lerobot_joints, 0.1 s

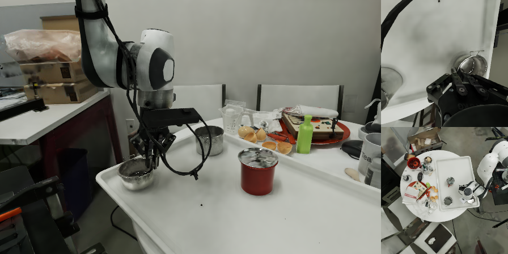R joints -6 47 19 -123 -30 155 -42, 456 167 45, -18 3 -98, -97 17 18, 10. Camera 158 -363 403, 59 70 -39, 75 -66 -6
{"j1.pos": -6.2, "j2.pos": 46.7, "j3.pos": 19.3, "j4.pos": -122.8, "j5.pos": -30.2, "j6.pos": 155.3, "j7.pos": -42.4, "grip.pos": 11}

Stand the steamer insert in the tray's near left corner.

{"j1.pos": -6.4, "j2.pos": 46.7, "j3.pos": 19.4, "j4.pos": -122.8, "j5.pos": -30.1, "j6.pos": 155.3, "j7.pos": -42.5, "grip.pos": 4}
